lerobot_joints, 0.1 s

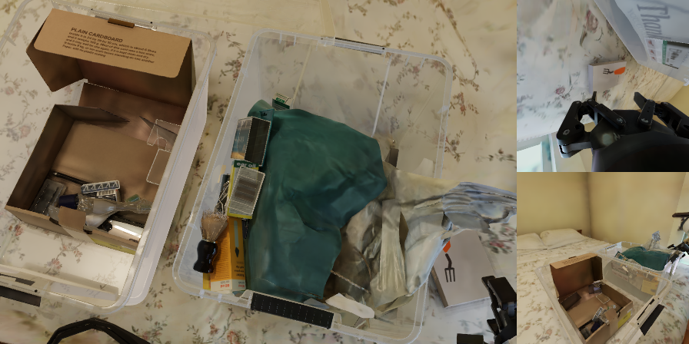R joints 12 6 -45 -147 96 153 -57, 440 -248 76, 62 8 -78, 68 43 59, 86. Camera 267 132 958, 32 8 -94, 25 -97 0
{"j1.pos": 11.8, "j2.pos": 5.7, "j3.pos": -44.9, "j4.pos": -146.8, "j5.pos": 96.0, "j6.pos": 152.6, "j7.pos": -57.3, "grip.pos": 98}

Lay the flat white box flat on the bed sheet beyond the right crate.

{"j1.pos": 12.5, "j2.pos": 2.7, "j3.pos": -44.7, "j4.pos": -147.8, "j5.pos": 92.7, "j6.pos": 154.9, "j7.pos": -53.0, "grip.pos": 98}
